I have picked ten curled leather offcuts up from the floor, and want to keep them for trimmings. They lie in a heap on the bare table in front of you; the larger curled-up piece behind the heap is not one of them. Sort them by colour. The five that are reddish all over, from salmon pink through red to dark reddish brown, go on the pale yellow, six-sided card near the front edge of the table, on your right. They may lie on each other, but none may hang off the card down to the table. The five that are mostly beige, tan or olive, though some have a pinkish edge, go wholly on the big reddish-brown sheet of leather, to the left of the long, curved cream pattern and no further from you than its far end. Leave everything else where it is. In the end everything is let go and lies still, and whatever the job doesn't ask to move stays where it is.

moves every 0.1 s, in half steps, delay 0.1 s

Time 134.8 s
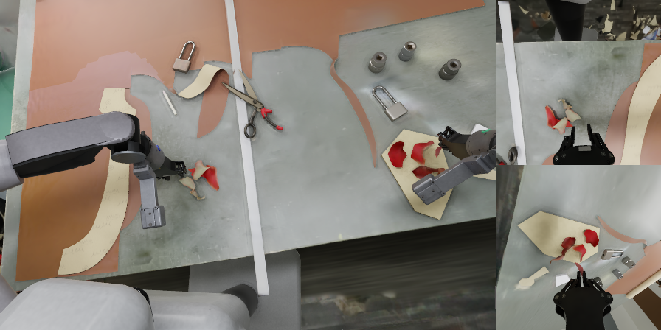C572 R591692314501593538439471573004e576631212 L429701303501600501401501487030e362600274

R505530496 L515502495
R502524496 L513502497
R503522500 L516500494
R503524497 L517500496
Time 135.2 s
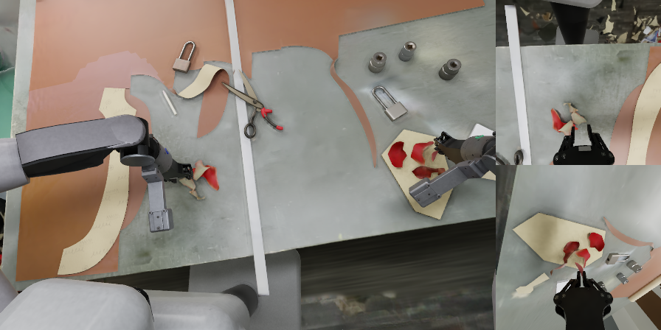C572 R591698313501593537439471574004e576631212 L433701302500600501401500488030e366598275

R503520497 L515502495
R502516499 L513502497
R503516500 L512502495e518490503
R503516500 L512502495e518490503
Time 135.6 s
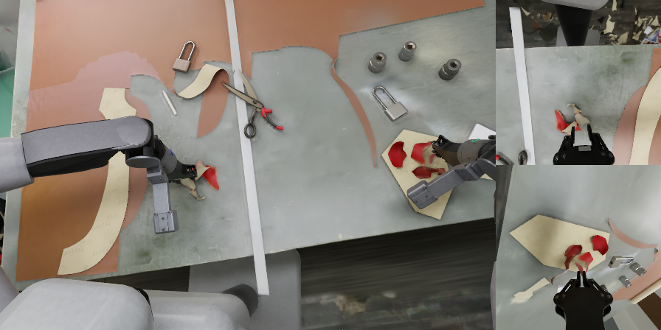C572 R591702313501593537439471574004e576631212 L436701301501600501401501488030e368597276

R503516500 L509502498
R502512499 L507502499
R502506499 L506500500
hold
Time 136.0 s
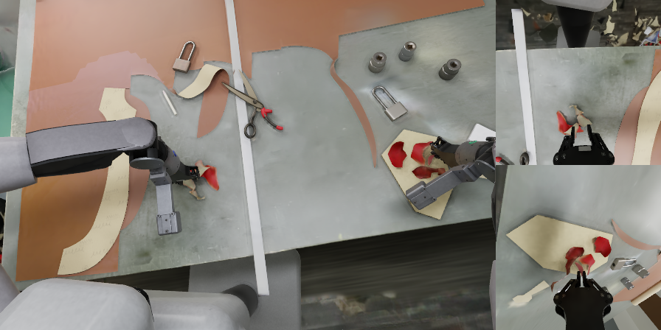C572 R592704313501593537439471574004e576631213 L437701301500600501401500488030e370596276

hold
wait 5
R500486500500500500521 L500516484500500500506
R500474497500500500521 L502530469500500500506
R490458498500500500517 L499538472
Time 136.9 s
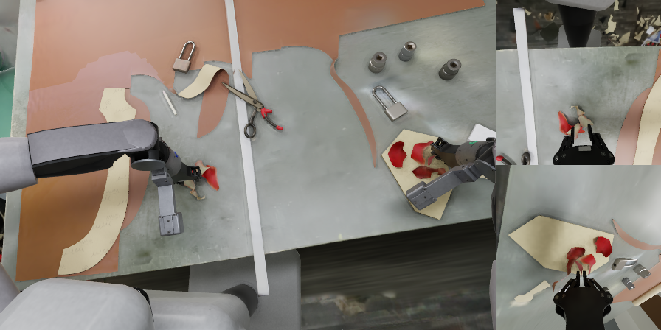C572 R592703313502593536439472574014e576631212 L438702299501600502401501487034e371596277

R483458499 L497532487
R484462503 L496524495
R484472503 L497516497
R483480501 L497512497
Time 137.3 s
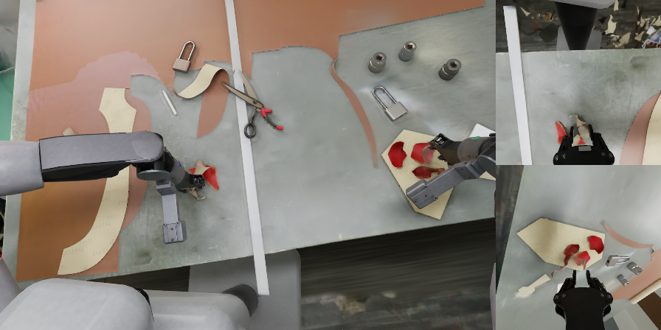C572 R589697312502593536439473574024e576632211 L438708297501600501401501488036e371598278

R483484501 L497508500e494516505
R486486502 L497508500e494516505
R488486502 L499506498
R488488502 L498504501
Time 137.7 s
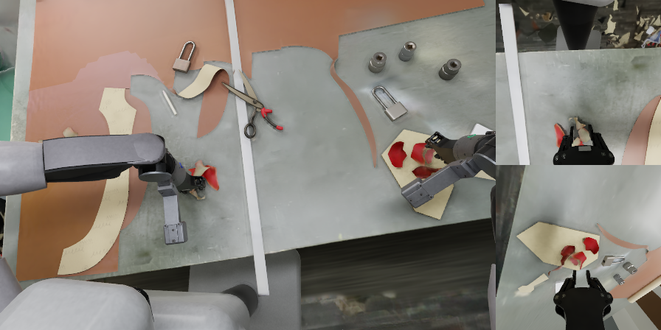C572 R586694312502593536439473574024e576633211 L438709296500600501401500488036e371600279

R490488501 L498504501
R490488501 L498504501
R494492502 L498504501
R498496501
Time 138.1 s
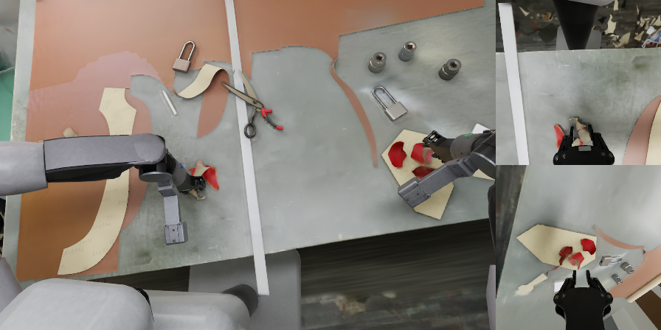C572 R584692312502593536439472574024e576633211 L438710296500600501401500488036e371601279

hold
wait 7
L500502500500500500465
L500504500500500500465
L500502500500500500476
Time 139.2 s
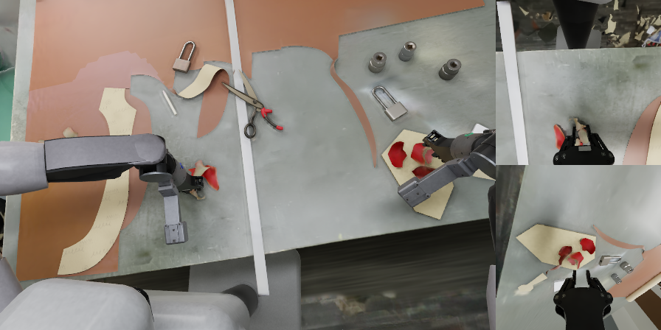C572 R584692312502593536439472574024e576633210 L438710297500600501401500488019e371601279

L500502500500500500488
L500502500500500500489
L500502500500500500489
L500496500
L500490500
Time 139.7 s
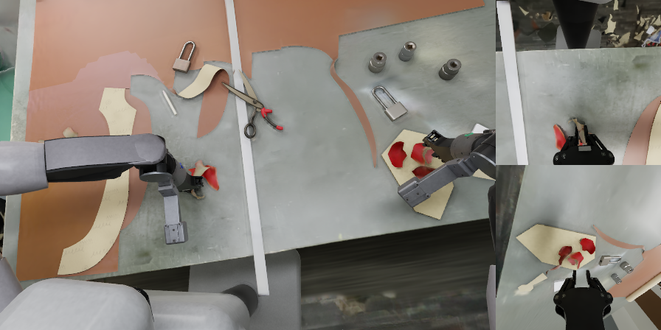C572 R584692312502593536439472574024e576633210 L438710297500600501401500488012e371601279

L500484500
L500482500500500500491
L497474503500500500494
L497468505499500498495
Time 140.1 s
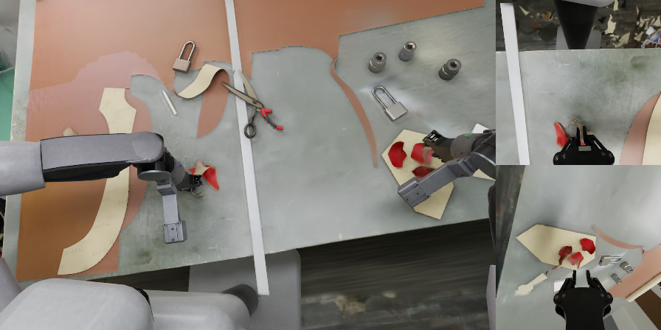C572 R584692312502593536439472574024e576633210 L437708297500600501401500487006e370600278

L488460523499490498500
L480456541500478500500
L473452557503470500496
L468452561503466500496
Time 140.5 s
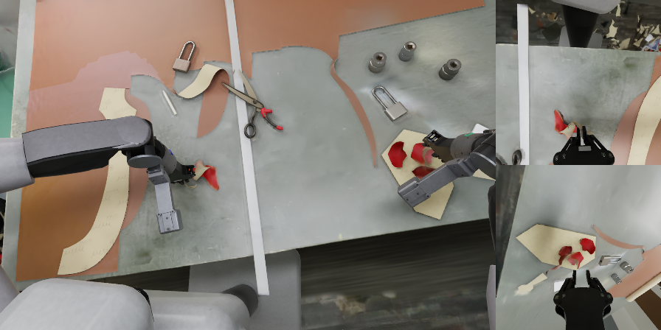C572 R584692312501593536439472574024e576633210 L434701302500600500403500478005e367597276

L467452563502464499496e492474481
L467454563502462499496e497474481
L464452565503462500496
L465454564501464502496
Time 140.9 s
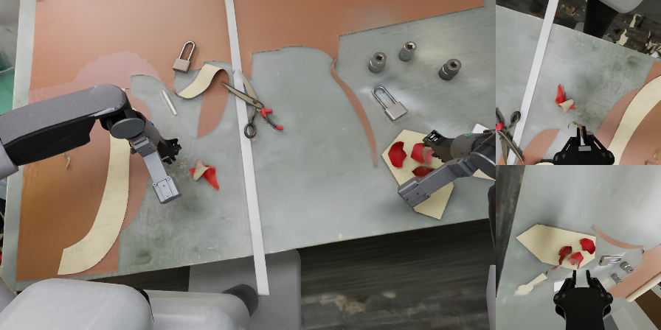C572 R584692312501593536439472574024e576633210 L428692313500600500412500453005e365594273

L478470539502478499496
L495488515502494499496
hold
hold
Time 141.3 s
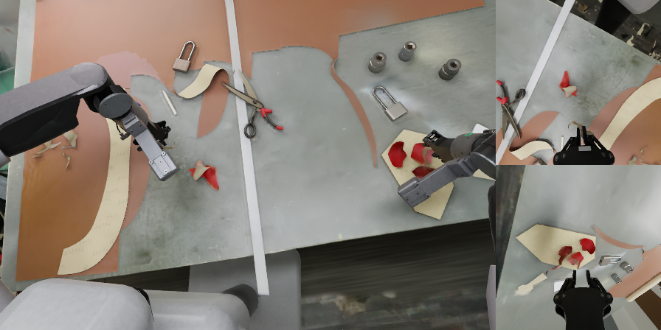C572 R584692312501593536439472574024e576633210 L424687320500600501418501443005e364593272

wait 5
L479502518503492500496
L456504535504486499496
L441506548504482499496
L440506546504482499496
L441508545503482497496
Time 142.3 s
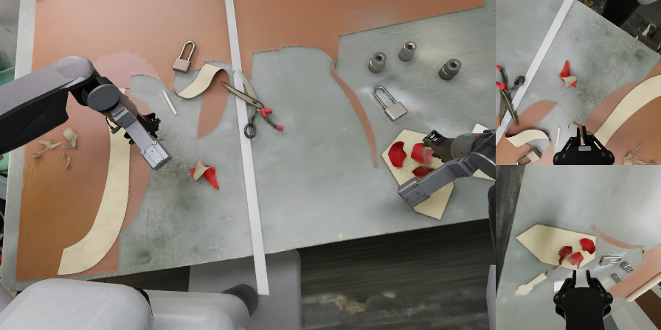C572 R584692312501593536439472574024e576633210 L416687327501600503423502436005e362594271

L441510545503482497496
L440510546504482499496
L440510543504482499496
L438510542504482499496
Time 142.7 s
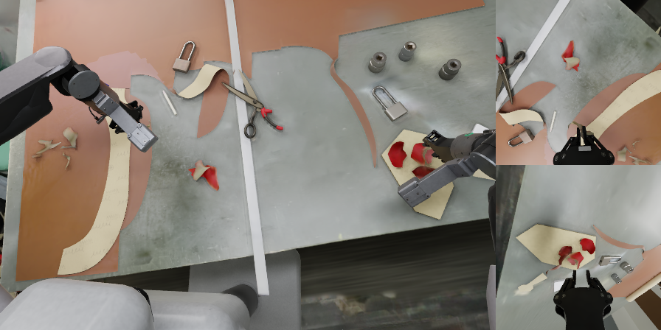C572 R584692312501593536439472574024e576633210 L405688335501600506431505427005e358597270

L437510540503482497496e475530498
L436510539503484497496e472532498
L437512538505482496496
L435510534506482498496
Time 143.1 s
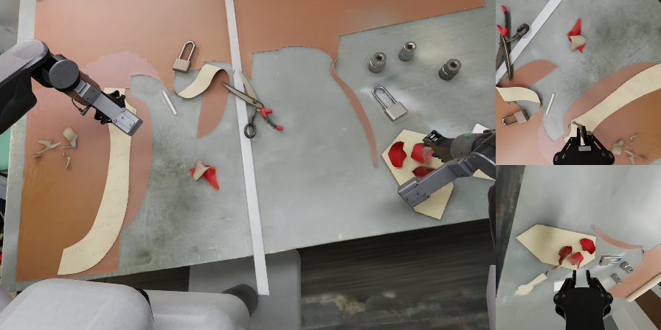C572 R584692312501593536439472574024e576633210 L394690344502600509440509420005e354601270

L432510531504482499496
L430510528503482497496
L430512526503482497496
L427512523504482499496e475528492
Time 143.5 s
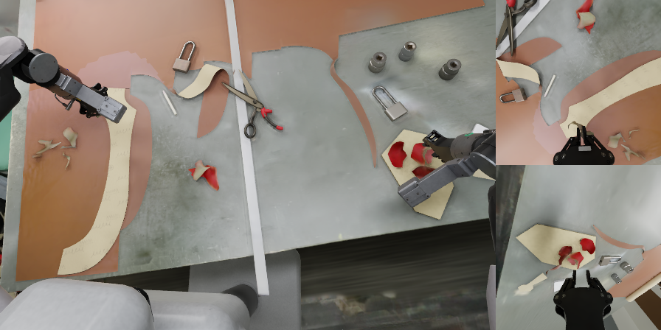C572 R584692312501593536439472574024e576633210 L381691350502599513450512414005e351604269

L427512520504482499496e474530491
L428510514503482497496
L426510508503482497496
L424510504504482499496
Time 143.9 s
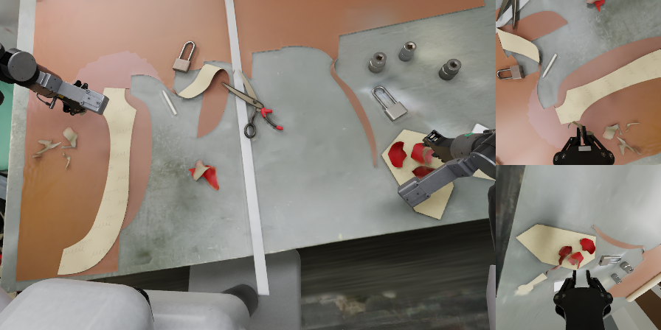C572 R584692312501593536439472574024e576633210 L368692354502599516461515409005e347608267

L422512501504482499496
L423512502504482499497
L423512502504484499497
L452510499500490500497e485522492
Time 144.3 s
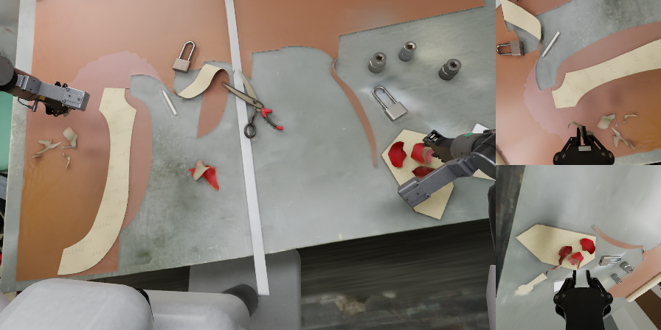C572 R584692312501593536439472574024e576633210 L354693355501598520471519406005e343611264

L459516498e489524496
L462522501
L455524499
L470516499
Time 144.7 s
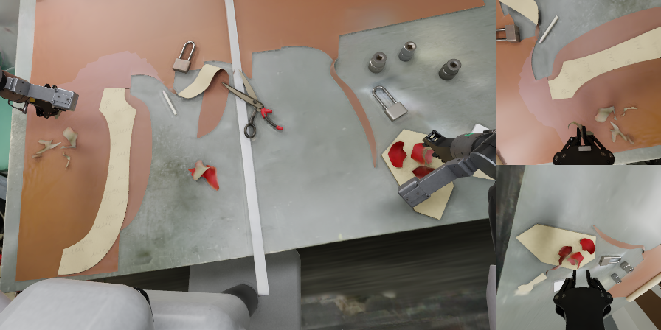C572 R584692312501593536439472574024e576633210 L346696355501598520474519405005e341614263

L482520497
L487524498
L486526496
L487522498
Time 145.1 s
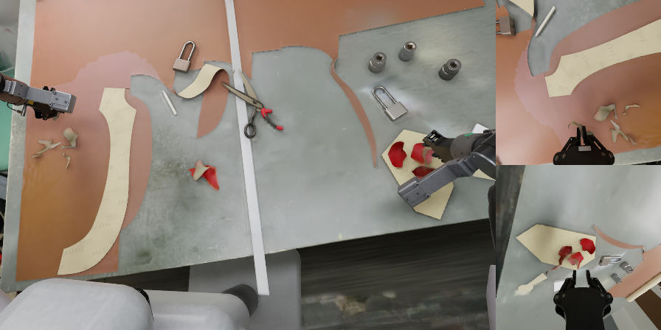C572 R584692312501593536439472574024e576633210 L343699355501598520474519405005e341616264

L489520496
L490518498
L490518498
L490518498
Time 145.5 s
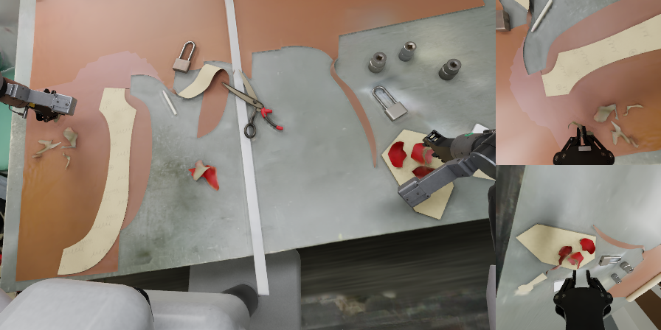C572 R584692312501593536439472574024e576633210 L341702355501598520475519405005e341617264

L495514497
L496508498
L499504498
L499504498
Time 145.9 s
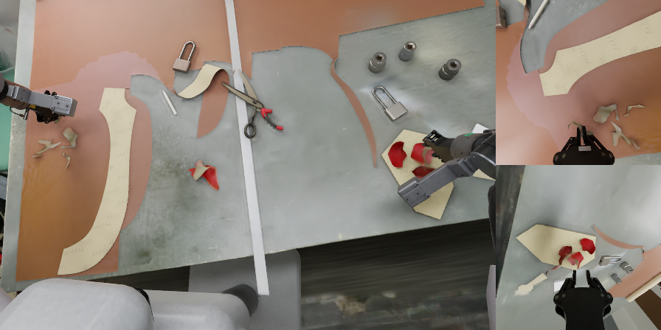C572 R584692312501593536439472574024e576633210 L340703355500598519475519405005e341618264

L499504498
L499504498
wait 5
L499486498500500500540
L500470497500500500540
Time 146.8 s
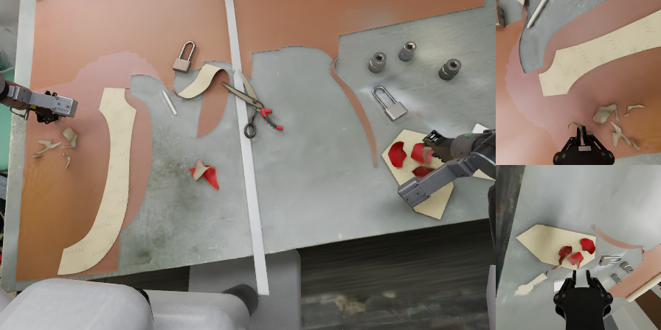C572 R584692312501593536439472574024e576633210 L340704355500598519474518405008e341617264

L520460493502502499532
L536458487502506499513
L557474480500516500500
L564488480498522501500
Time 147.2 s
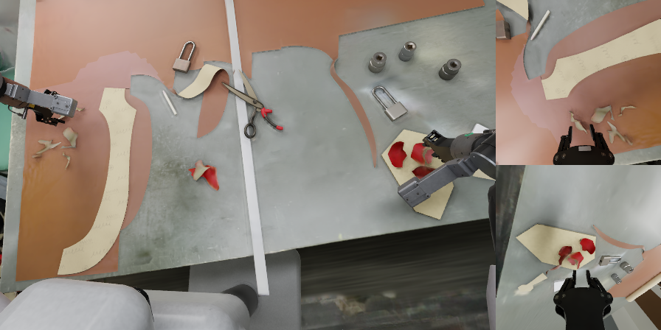C572 R584692312501593536439472574024e576633210 L346698353501598518471518406043e340615262

L570502477497526503500
L567506477497526503500
L570508477497528503500
L570508480497528503500
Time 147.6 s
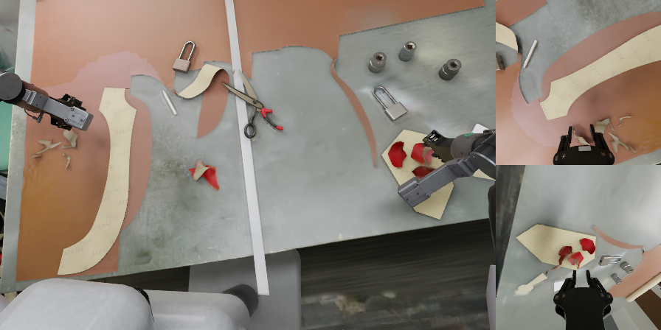C572 R584692312501593536439472574024e576633210 L358699348502599516455515412044e340613261

L571508479497526503500
L570508477497526503500
L571506479497528503500
L570504480496528501500
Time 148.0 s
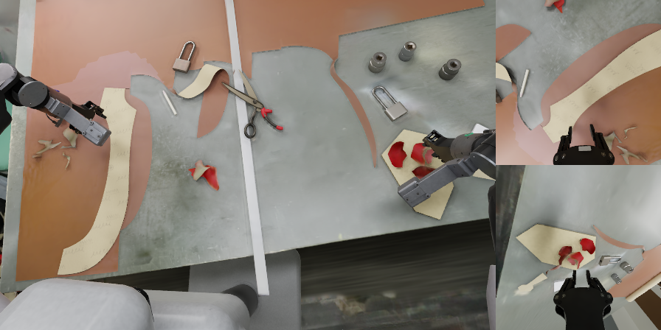C572 R584692312501593536439472574024e576633210 L372701343502599513439512421044e342612263

L571502479496528501500
L570502477497526503500
L571502476497526503500
L571500476497528503500
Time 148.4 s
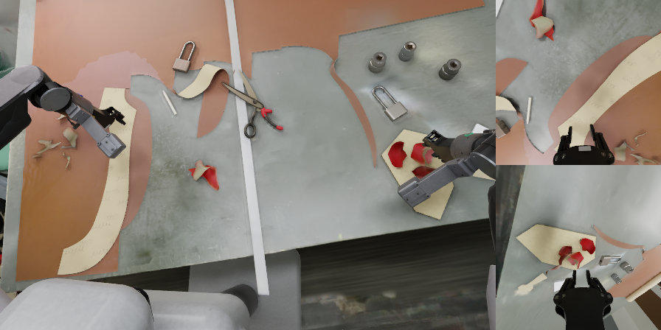C572 R584692312501593536439472574024e576633210 L385702339503599510426509434044e345610266

L571498476497528503500
L571498476497528503500
L571498476497528503500
L570500474496526501500
